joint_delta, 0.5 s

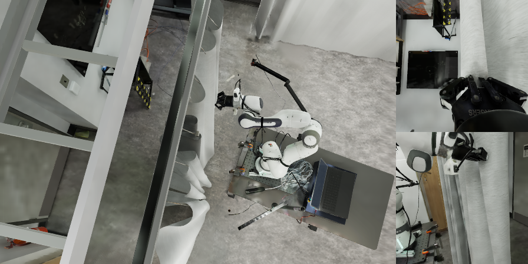R joints 39 -49 -61 -148 1 180 -46, 546 -203 483, 91 15 -38, -17 99 0, 11. Camera 394 425 2316, 8 -21 -97, -93 -37 0

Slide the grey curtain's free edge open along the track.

R483497542461502520523490
